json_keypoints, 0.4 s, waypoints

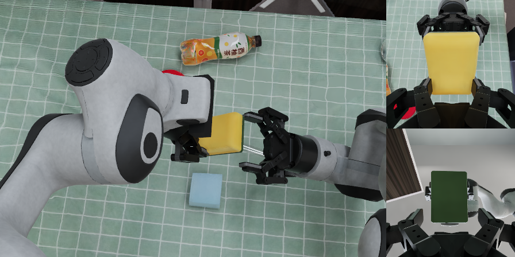R 434 -48 281, -3 83 56, -100 -3 0, 85. L 434 31 295, 1 -44 -90, -100 -3 0, 55. Camera 217 26 1088, 27 3 -96, 11 -99 0
{"right": {"points": [437.4, -147.6, 214.0, 486.7, -46.5, 281.0, 381.9, -50.1, 281.5]}, "left": {"points": [432.5, 83.7, 402.3, 396.4, 29.8, 294.5, 471.8, 32.3, 294.5]}}

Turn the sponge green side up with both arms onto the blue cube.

{"right": {"points": [436.3, -107.8, 237.7, 485.3, -6.3, 304.3, 380.4, -10.1, 304.5]}, "left": {"points": [430.5, 85.0, 399.8, 414.3, 32.0, 291.9, 450.0, 33.3, 291.8]}}
